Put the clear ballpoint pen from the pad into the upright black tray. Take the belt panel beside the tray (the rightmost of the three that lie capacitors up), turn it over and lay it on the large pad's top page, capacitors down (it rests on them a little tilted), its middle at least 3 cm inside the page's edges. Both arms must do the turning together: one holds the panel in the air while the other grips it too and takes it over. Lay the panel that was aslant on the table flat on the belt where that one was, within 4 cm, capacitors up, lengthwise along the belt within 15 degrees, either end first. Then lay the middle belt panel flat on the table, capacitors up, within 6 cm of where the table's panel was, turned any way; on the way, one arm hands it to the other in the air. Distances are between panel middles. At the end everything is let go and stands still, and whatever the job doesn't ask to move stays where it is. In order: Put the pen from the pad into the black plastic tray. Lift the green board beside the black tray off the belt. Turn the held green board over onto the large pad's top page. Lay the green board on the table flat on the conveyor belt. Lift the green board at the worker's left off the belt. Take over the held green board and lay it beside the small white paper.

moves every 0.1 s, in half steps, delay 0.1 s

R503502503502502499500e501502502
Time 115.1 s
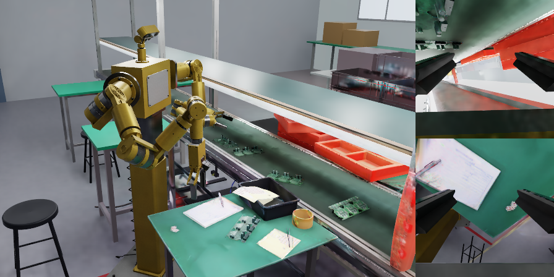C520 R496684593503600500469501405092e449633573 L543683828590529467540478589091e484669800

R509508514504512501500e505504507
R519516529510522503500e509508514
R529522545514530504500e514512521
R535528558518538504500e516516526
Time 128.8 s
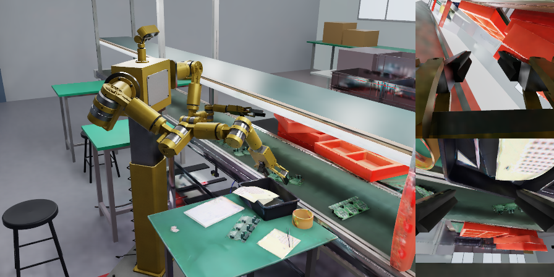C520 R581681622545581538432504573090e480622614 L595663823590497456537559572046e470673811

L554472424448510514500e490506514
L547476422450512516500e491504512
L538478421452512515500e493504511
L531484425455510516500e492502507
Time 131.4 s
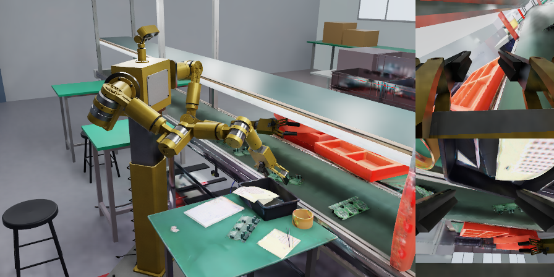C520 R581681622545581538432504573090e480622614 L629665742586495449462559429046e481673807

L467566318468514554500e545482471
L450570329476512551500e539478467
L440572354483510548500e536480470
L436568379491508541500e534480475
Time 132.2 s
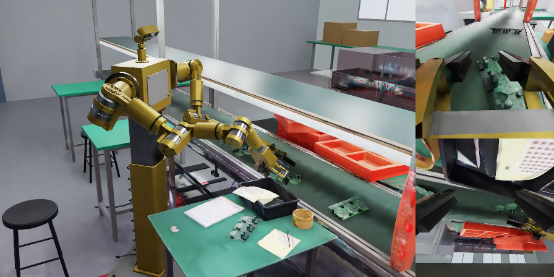C520 R581681622545581538432504573090e480622614 L610695689572534439435502424046e496666798

L492506490e503496497
hold
hold
hold
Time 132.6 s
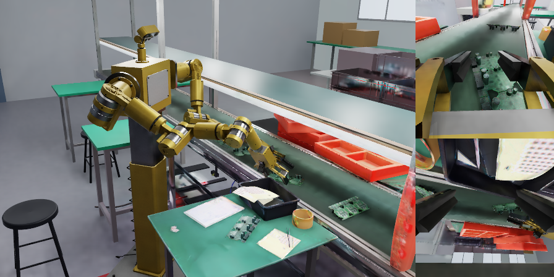C520 R581681622545581538432504573090e480622614 L608697686571536439434501425046e497666797

hold
L501512502e498500501
L498534505499498503500e496502501
L495542504e494502502
L496524501e498502501
L498506501
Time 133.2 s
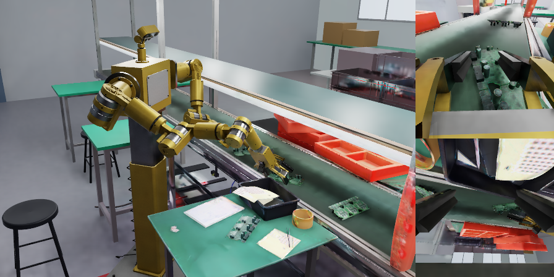C520 R581681622545581538432504573090e480622614 L608702687571537440435500424046e496666797

hold
hold
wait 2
L500502500500502500460
L500500500500502500460
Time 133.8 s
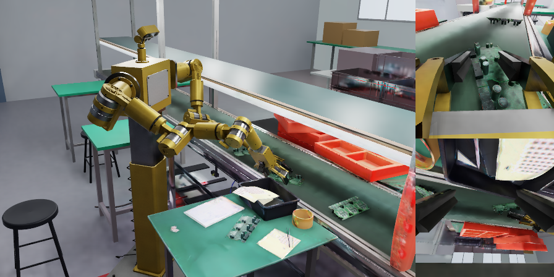C520 R581681622545581538432504573090e480622614 L607703687570537439435500424040e496666797

L501500502500500500466
L500500500500500500486
L500500500500500500489
L500500500500500500491
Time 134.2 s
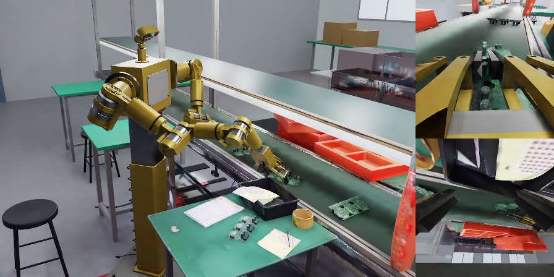C520 R581681622545581538432504573090e480622614 L607703687570537439435500424010e497666797

L500500500500500500491
L500500500500500500491
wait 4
L497494499494500502491e498504505
L490480495481500507491e493512515
L479460495464502511491e483522529
